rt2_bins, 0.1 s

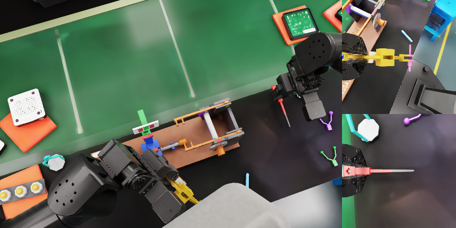R 411 -423 37, 3 -1 -100, 6 100 -1, 13. L 251 4 236, -14 -33 -93, -41 88 -25, 8. Camera 153 38 1142, 28 -9 -96, -32 -95 0

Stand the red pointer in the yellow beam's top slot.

0 127 129 129 130 128 127 255 128 128 128 128 128 128 255
